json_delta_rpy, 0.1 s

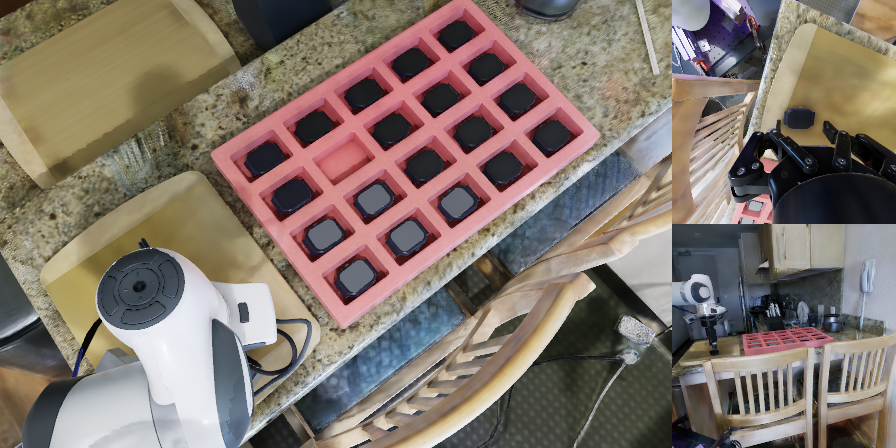R 422 111 57, 0 0 -100, 56 83 0, 76. Camera 308 -38 848, 35 0 -94, 0 -100 0

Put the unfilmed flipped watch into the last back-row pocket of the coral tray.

{"arm": {"grip": 0.84}}
